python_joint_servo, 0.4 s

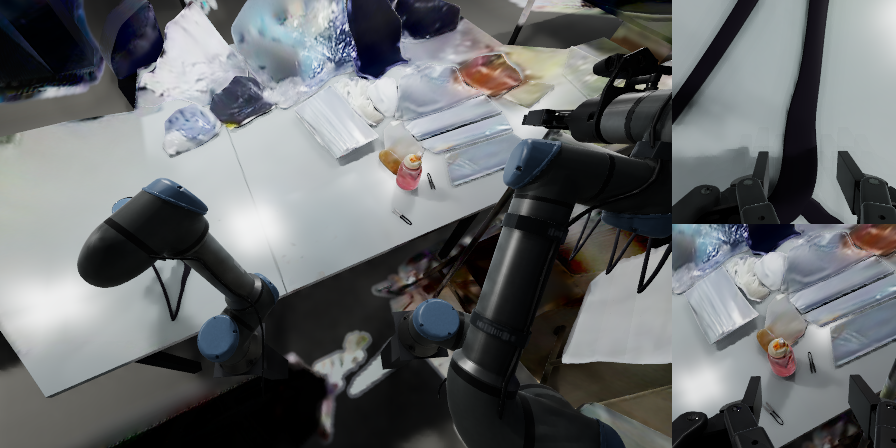R joints -114 -57 -88 -78 110 -8, 291 -489 665, 77 2 -64, -9 -99 -14, 60. L joints -37 -105 -123 -42 90 -21, 388 607 34, 0 0 -100, 96 -28 0, 48. Camera -181 -19 1086, 52 -3 -85, -8 -100 -1
right.servo_j([-1.997, -0.993, -1.539, -1.355, 1.923, -0.137])
right.gripper.move(0.060)
left.servo_j([-0.638, -1.833, -2.149, -0.730, 1.577, -0.372])
left.gripper.move(0.048)

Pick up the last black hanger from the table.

left.servo_j([-0.637, -1.868, -2.162, -0.683, 1.577, -0.371])
